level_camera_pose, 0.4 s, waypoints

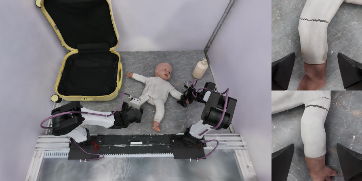R 304 909 477, -65 54 53, 64 1 77, 87. L -25 903 360, 30 62 73, 93 -2 -37, 82. Camera 937, -1 86 50, 100 1 0
R576727369435554553564501577087 L494726340530562573593498463082

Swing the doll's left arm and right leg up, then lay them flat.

R576727369434553554564501577087
